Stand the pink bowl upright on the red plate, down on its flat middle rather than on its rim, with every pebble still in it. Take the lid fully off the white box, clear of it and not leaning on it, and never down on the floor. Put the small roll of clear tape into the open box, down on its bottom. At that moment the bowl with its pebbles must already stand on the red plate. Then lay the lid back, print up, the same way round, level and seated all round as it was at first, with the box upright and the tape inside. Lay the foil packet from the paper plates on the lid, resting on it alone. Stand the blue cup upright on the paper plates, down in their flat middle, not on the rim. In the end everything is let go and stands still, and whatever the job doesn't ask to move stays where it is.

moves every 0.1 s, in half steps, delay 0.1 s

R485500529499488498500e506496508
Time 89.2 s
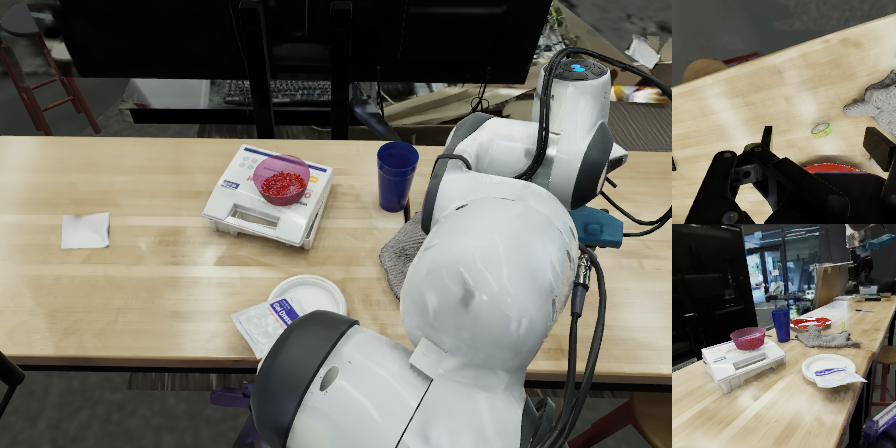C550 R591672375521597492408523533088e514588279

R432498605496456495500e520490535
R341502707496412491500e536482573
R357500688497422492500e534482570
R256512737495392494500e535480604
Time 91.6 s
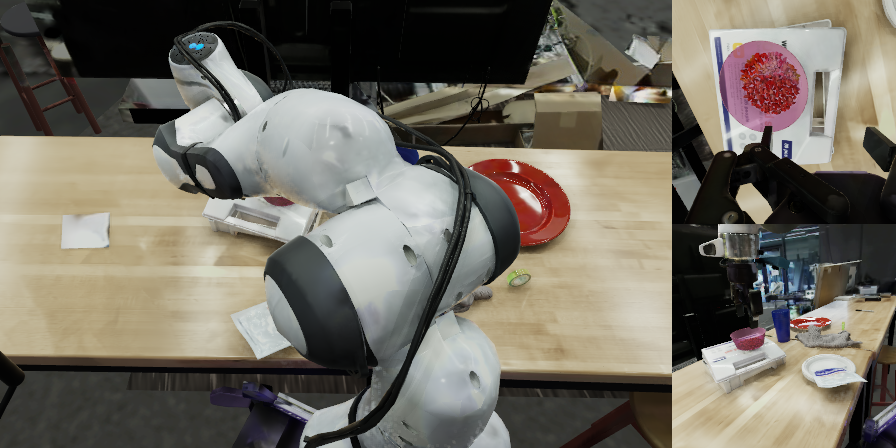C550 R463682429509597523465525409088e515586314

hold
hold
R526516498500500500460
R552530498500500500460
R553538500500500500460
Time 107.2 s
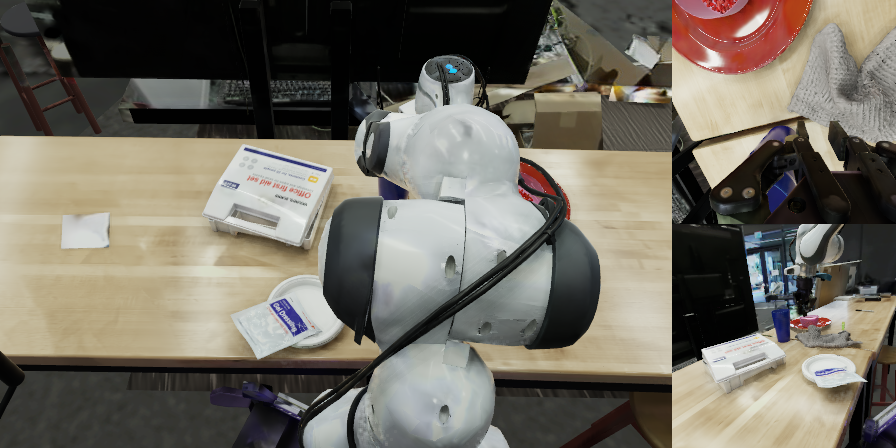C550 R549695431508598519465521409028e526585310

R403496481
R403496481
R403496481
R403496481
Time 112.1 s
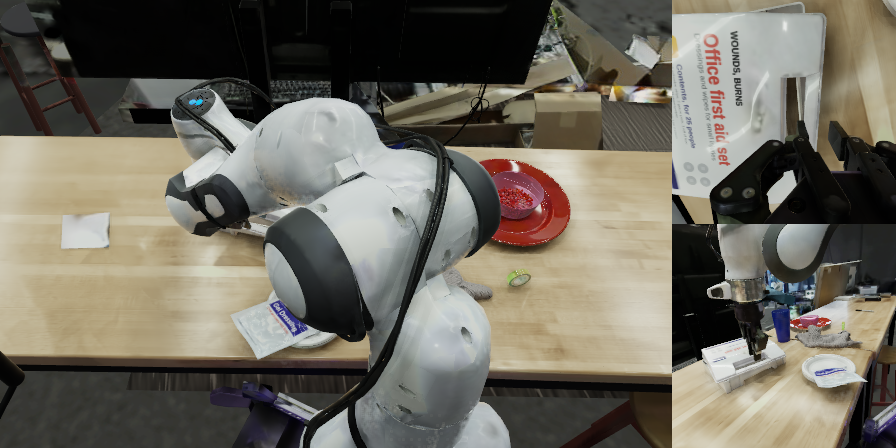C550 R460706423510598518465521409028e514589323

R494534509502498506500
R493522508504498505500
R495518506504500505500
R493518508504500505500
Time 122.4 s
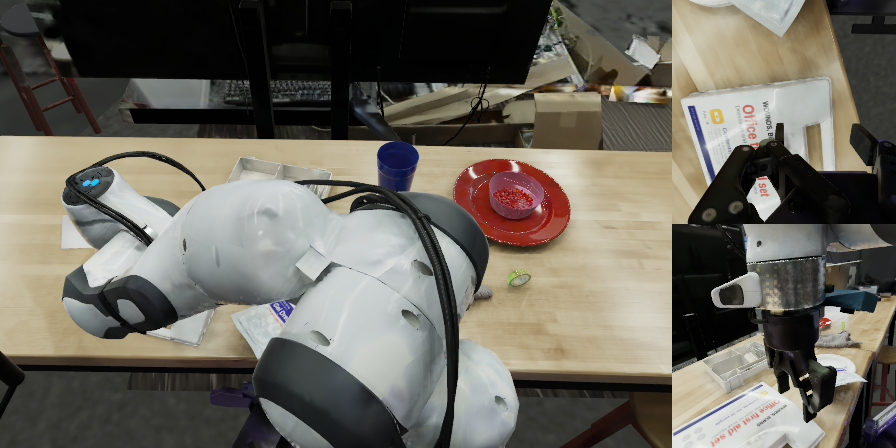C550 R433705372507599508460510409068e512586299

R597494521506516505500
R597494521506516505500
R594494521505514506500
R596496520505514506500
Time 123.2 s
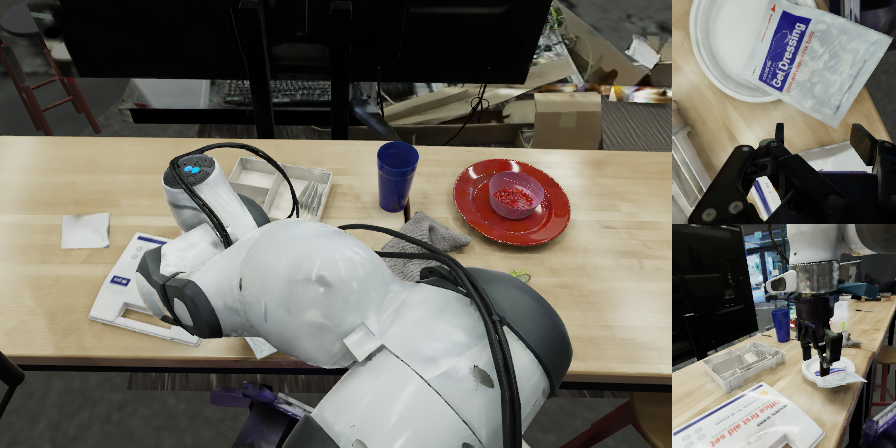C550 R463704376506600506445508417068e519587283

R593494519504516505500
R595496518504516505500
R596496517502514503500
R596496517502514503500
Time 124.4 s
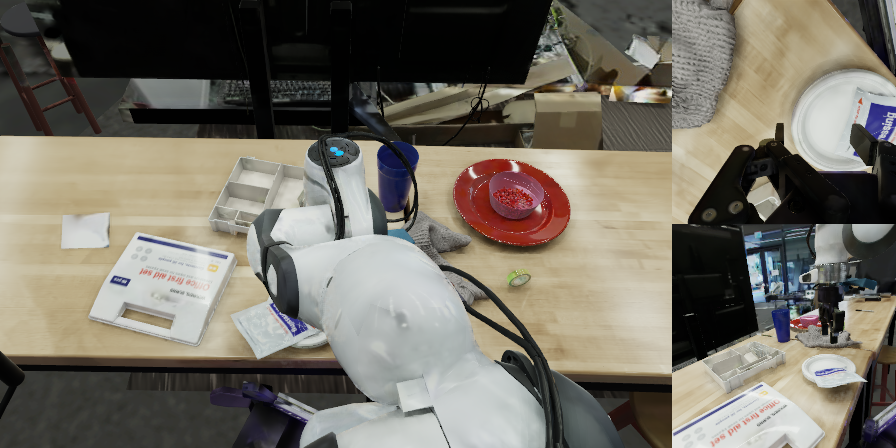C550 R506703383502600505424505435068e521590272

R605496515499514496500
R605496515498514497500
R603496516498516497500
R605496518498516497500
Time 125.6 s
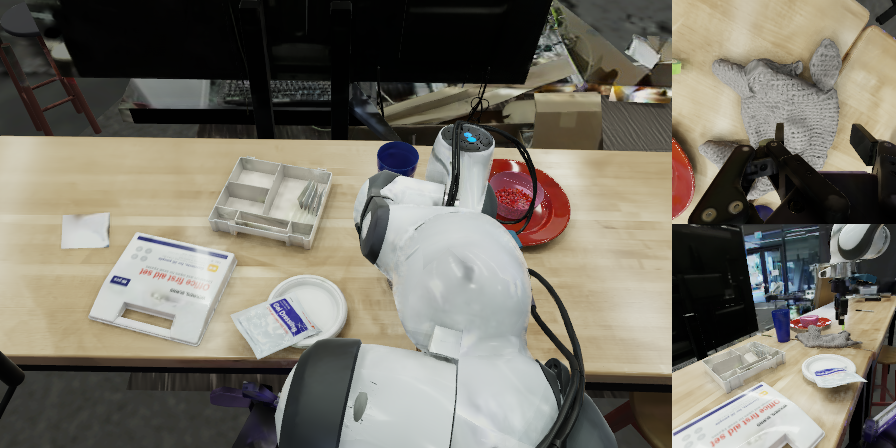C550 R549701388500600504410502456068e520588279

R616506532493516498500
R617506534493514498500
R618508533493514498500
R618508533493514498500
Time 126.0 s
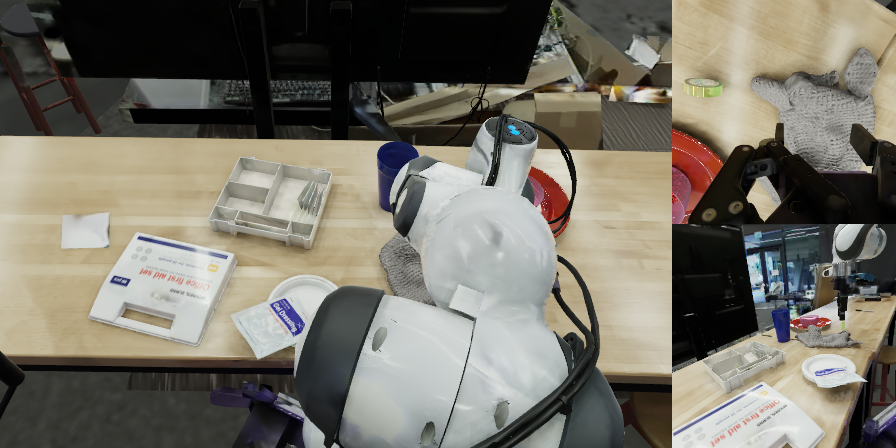C550 R563701390499600504407501464068e522586286

R620508532492514496500
R617510531492514496500
R609510527490512497500
R594512524490510497500
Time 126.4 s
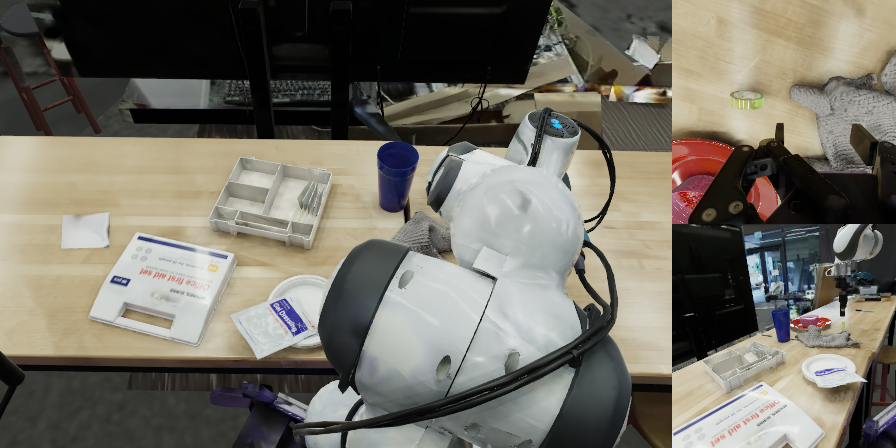C550 R577700393499600504404500472068e526585294

R580512522490508497500
R567512519490508497500
R559510518493506498500
R552510515493504498500
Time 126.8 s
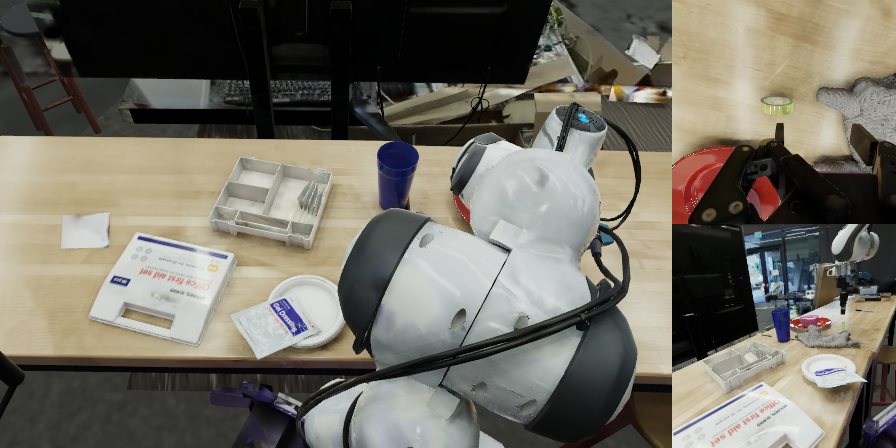C550 R586700394499600503403500477068e529585300

R547510512493504498500
R541510511493504498500
R541510511494504499500
R534510512494502499500
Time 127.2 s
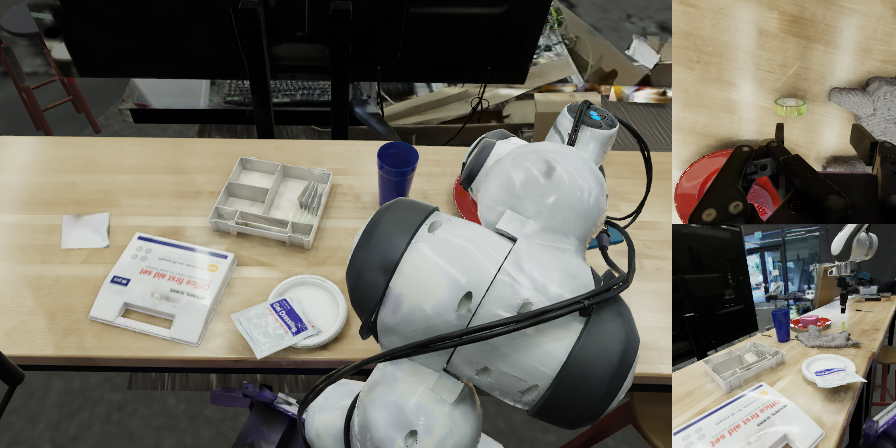C550 R590700395499600503402500479068e530585303

R533510510494502499500
R531512511494502499500
R529512511494502499500
R524512509494502499500
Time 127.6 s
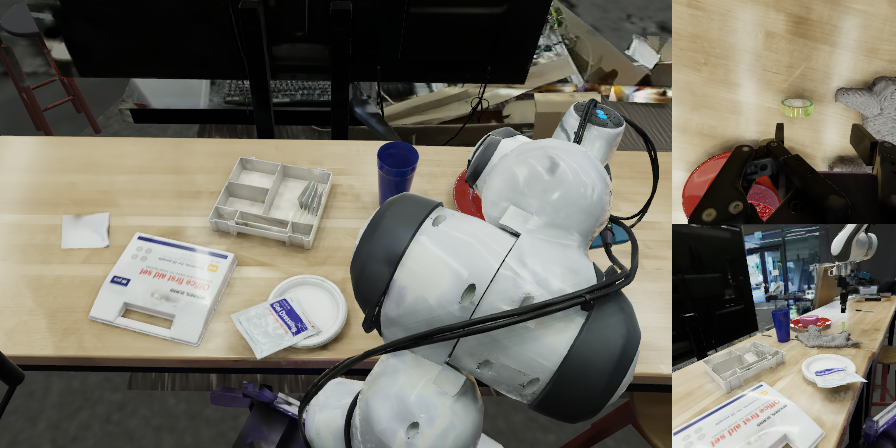C550 R593700395500600502402500480068e531585304

R520512510494500499500
R519512508
R517510509
R517510509
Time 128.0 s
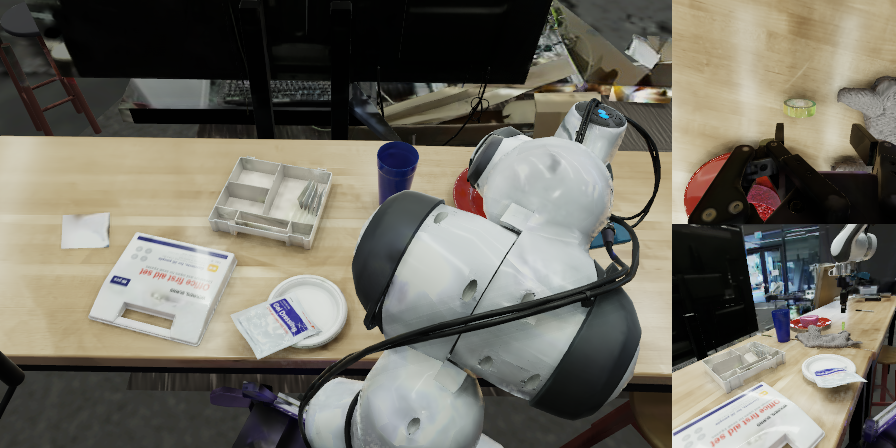C550 R593700395500600502402500481068e532585305

R516510508
R512508506
R508506504
hold
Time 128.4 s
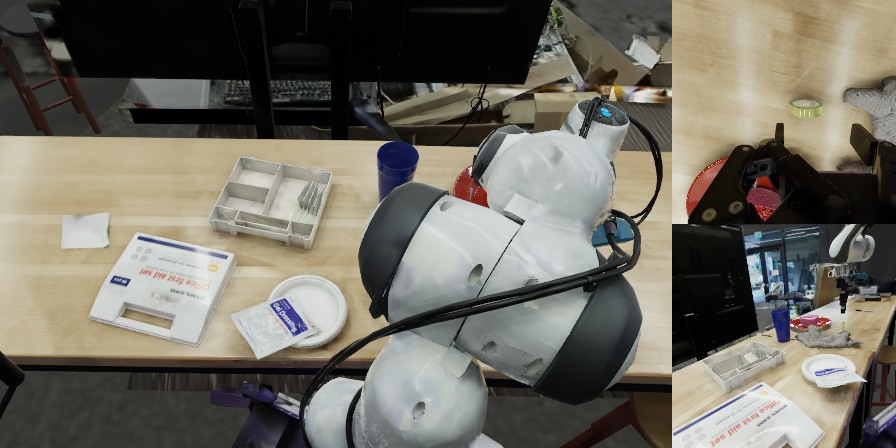C550 R595702396499600500402500481068e533586307

hold
R496496498
R498496497
R498496497
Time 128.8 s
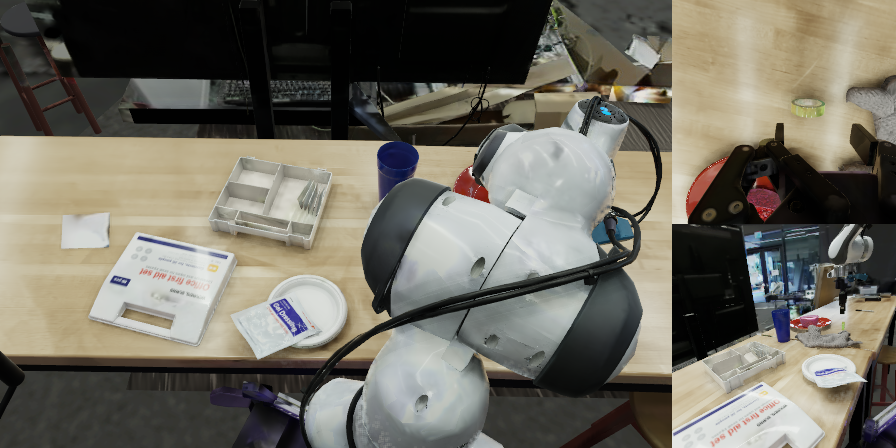C550 R596702397500600500402500480068e533586309

R499496496
R498496497
R496496495
R496496495
R496496495
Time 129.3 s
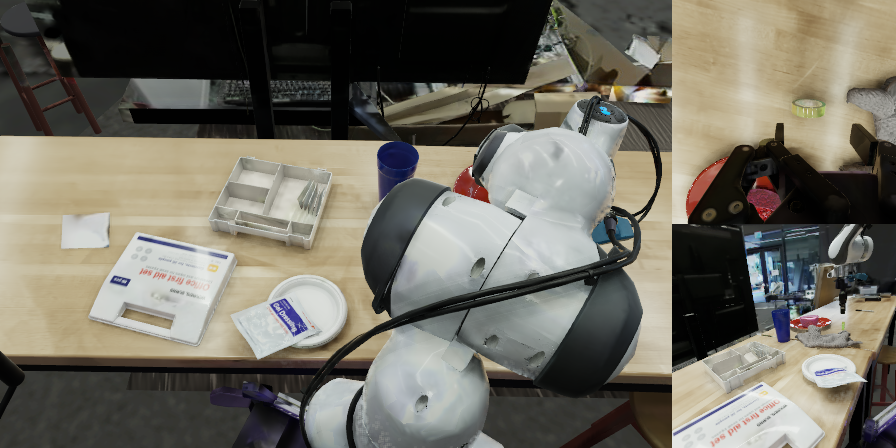C550 R596702397500600500402500480068e533586309

R496498498
R496500498
R498502497
R498504497
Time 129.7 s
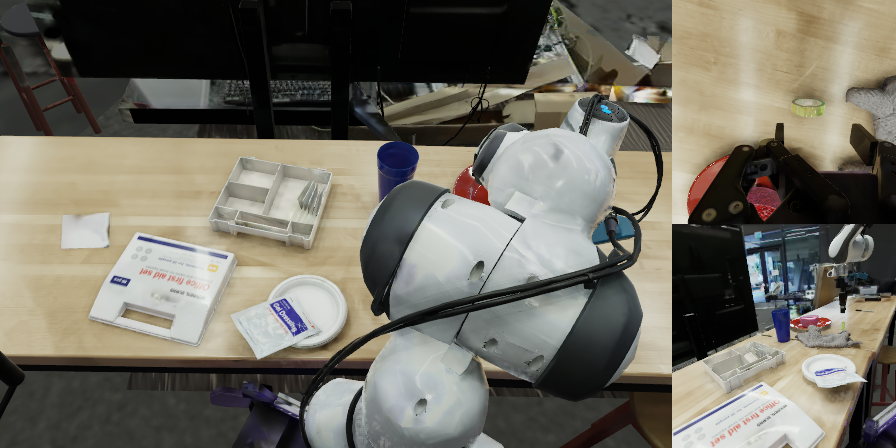C550 R596701397500600500402500480068e533586308

R498504497
hold
hold
hold
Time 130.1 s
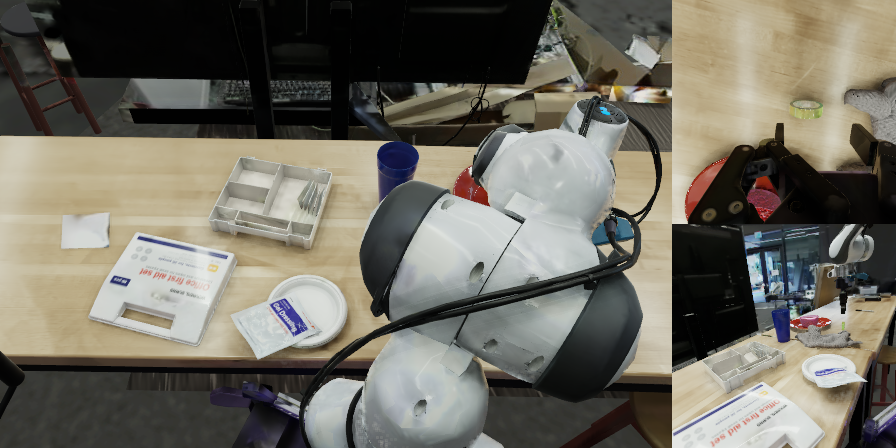C550 R595702396500600500402500480068e533586308

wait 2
R502530503
R502560503500496500500
R504588505
R505606506
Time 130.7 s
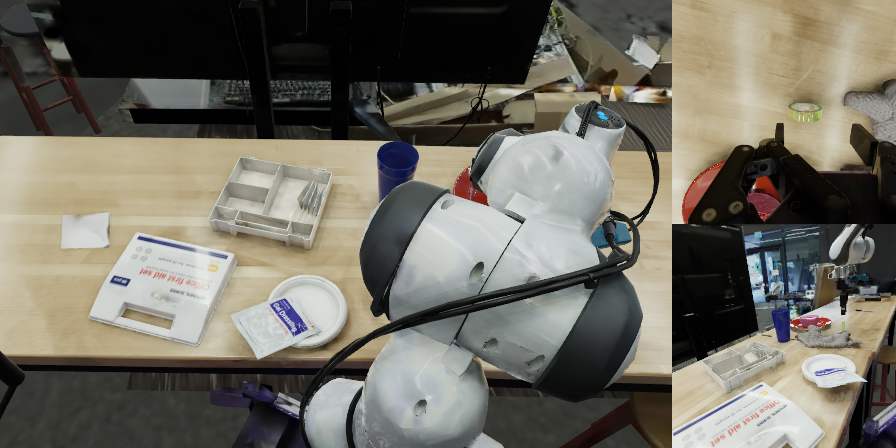C550 R595704396500600500402500480068e534586309

R507616510
R509590511
R508564514
R508538517504494502500
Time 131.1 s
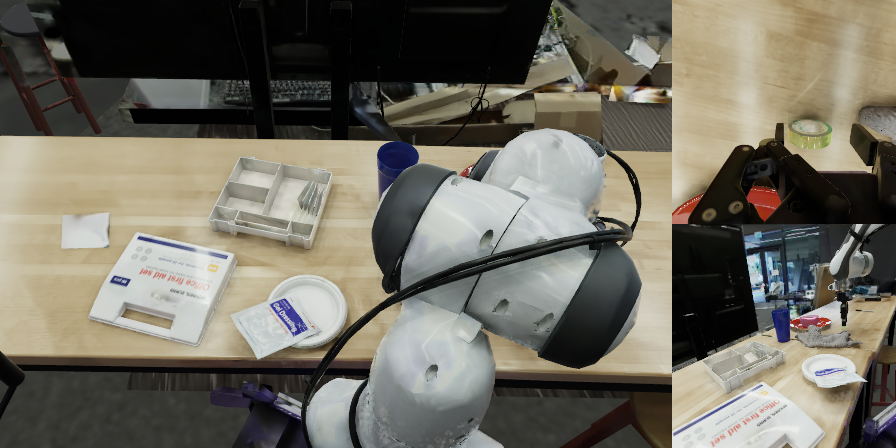C550 R595718395501600498402500480068e536587315

R507524515504494502500
R507516515504496502500
R505514514504496502500
R505514514504496502460
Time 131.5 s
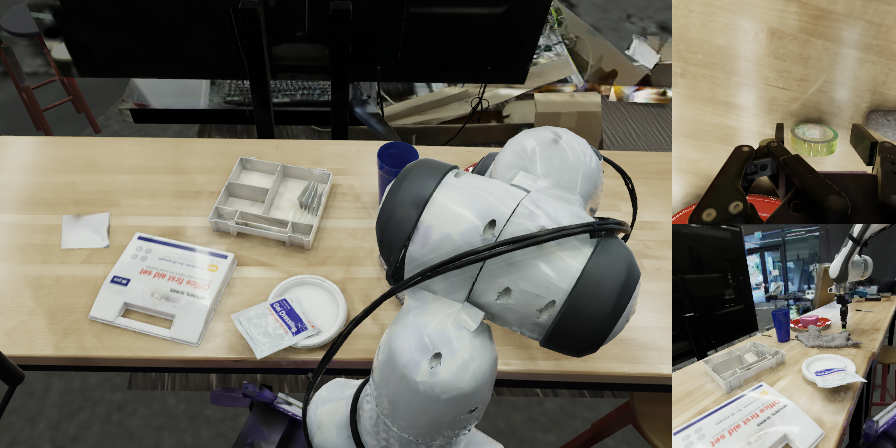C550 R595720395501600498402501479068e537588317

R505514514504496502460
R504514512504496502460
R504516512504496502460
R504514509502498503460
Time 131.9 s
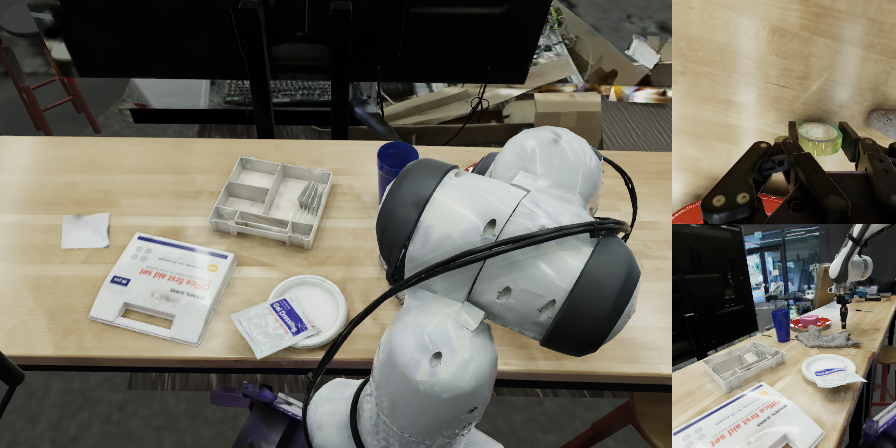C550 R595720395501600499402501479045e537588317

R503514508501498502460
R504516505498498501460
R504516505
R504484505
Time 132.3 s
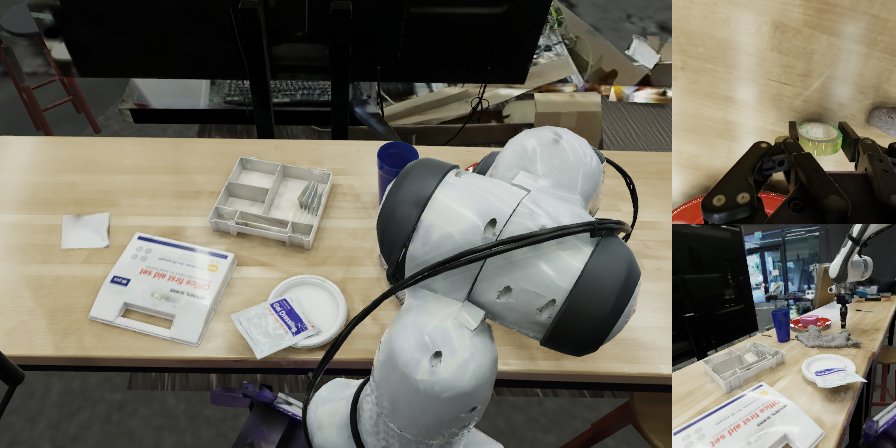C550 R595720396500600500402500478045e537588317

R504452505
R502418503
R500386500
R498398494
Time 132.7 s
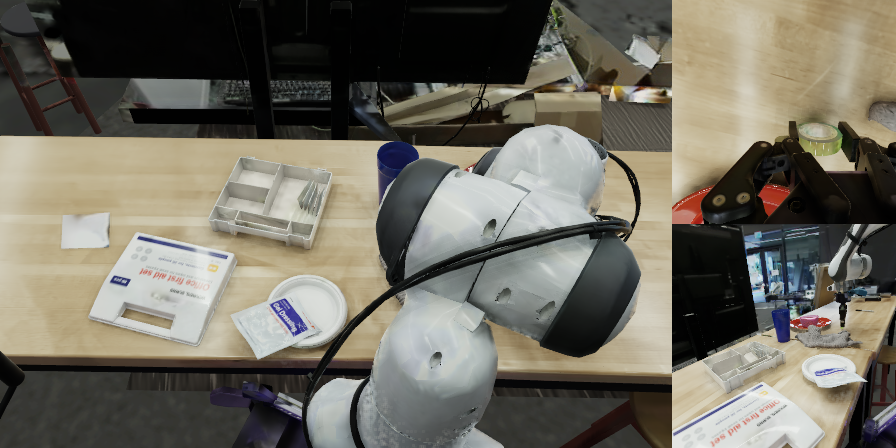C550 R596717397500600501403500478045e537587317

R497422490
R496452485
R497472482
R497478482
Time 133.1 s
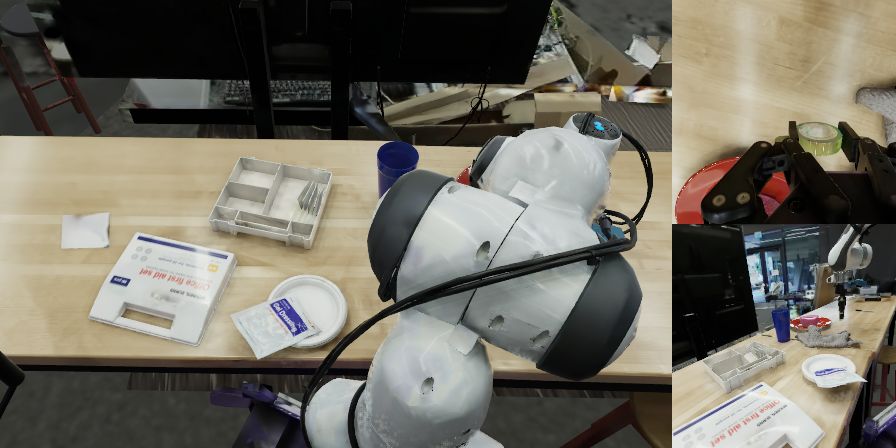C550 R596708399499600502403500477045e535586312

R498480484
R499480488
R500482493
R499488496
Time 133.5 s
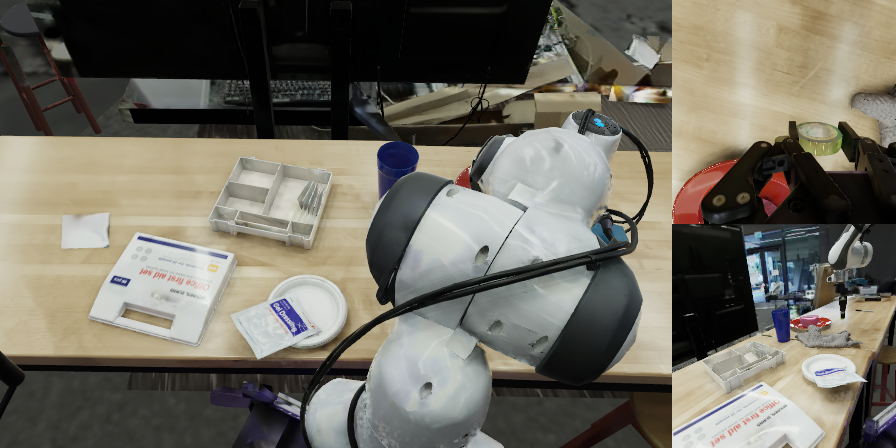C550 R596707397500600500403500476045e535586311

R499494498
hold
hold
R501504502
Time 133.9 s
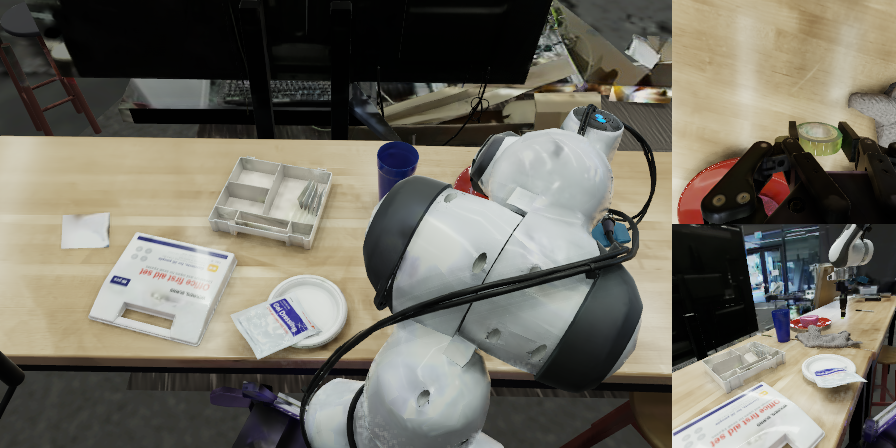C550 R596705396500600499403500478045e534586310

R501504502
R501504502
R501504502
R501504502
R501504502
R503504500
R474502505500494500490
R443500511500486500490
R417498516501480502490
R400494514503476500490
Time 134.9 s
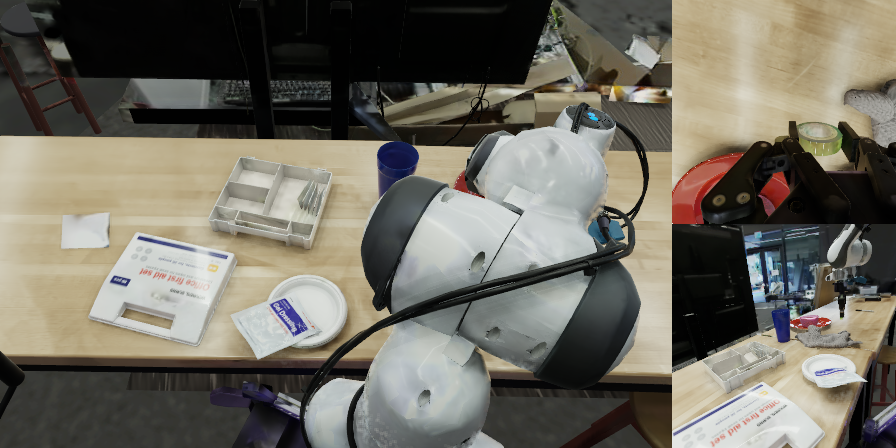C550 R592706398500600499403500474045e533586310

R393488512503476500490
R392484507503476500490
R394482506504476499490
R395484505503476500490
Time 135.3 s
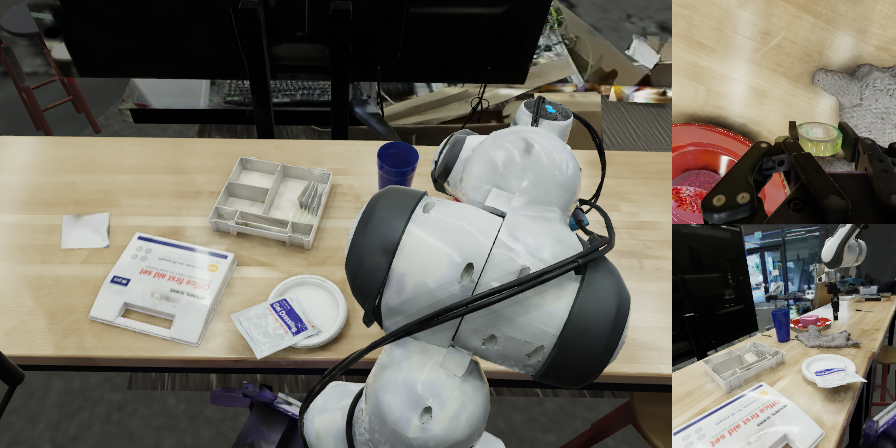C550 R578706402500600498407499463045e530585308

R395484505503476500490
R395486505503474500490
R395486508503474500490
R395486508504476502490
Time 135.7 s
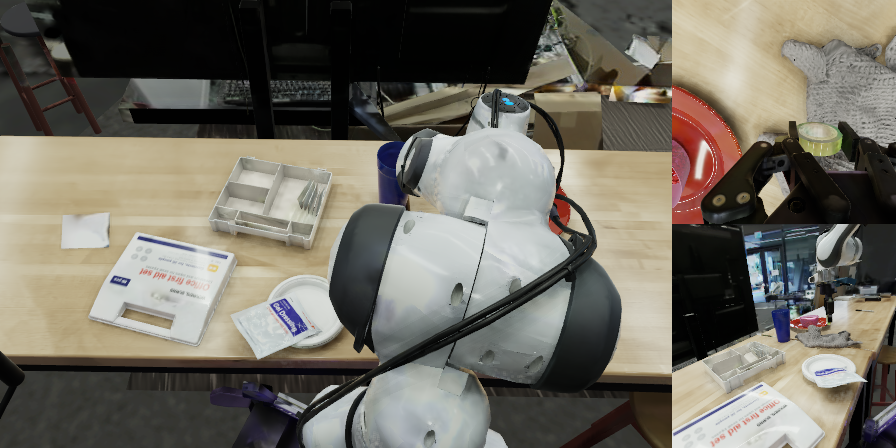C550 R563704405501600498413500451045e528585305

R396486512502476503490
R397486513502476503490
R395486518502476503490
R396486522501476504490
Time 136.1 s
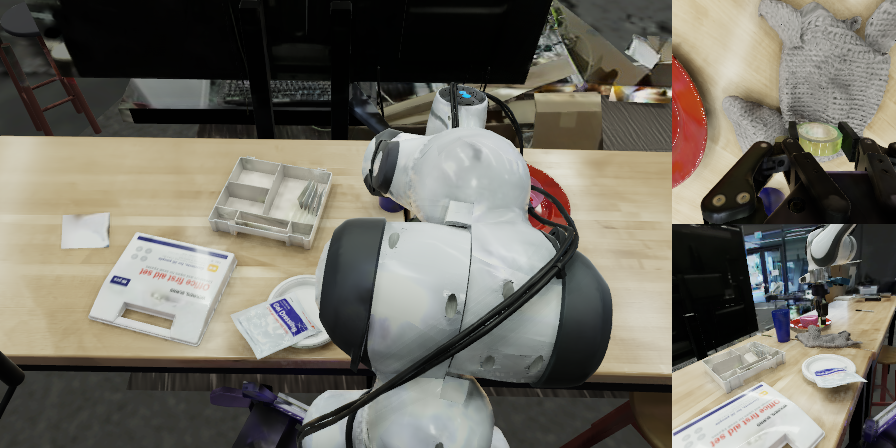C550 R549704408502600499420501440045e526585304

R397484526502476506490
R399482532502478506490
R402484540502476506490
R403486544499476506490
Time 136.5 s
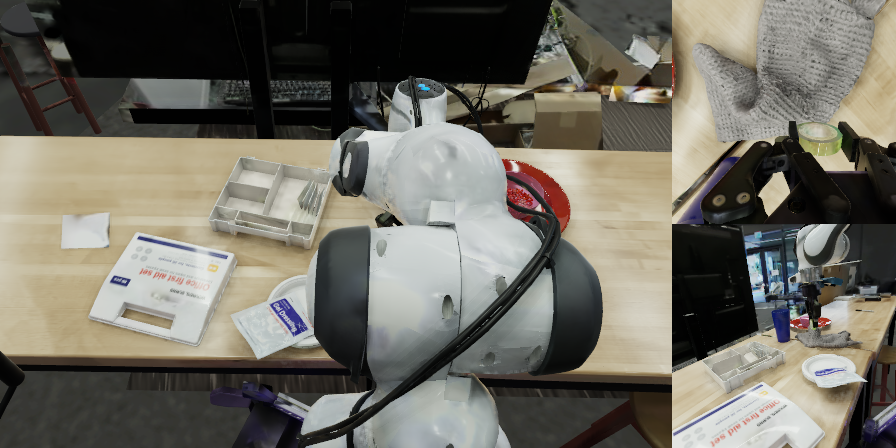C550 R535702411502600500428502431045e524585304

R404490549499474506490
R405494553498474507490
R405494557498474507490
R407496559498474507490
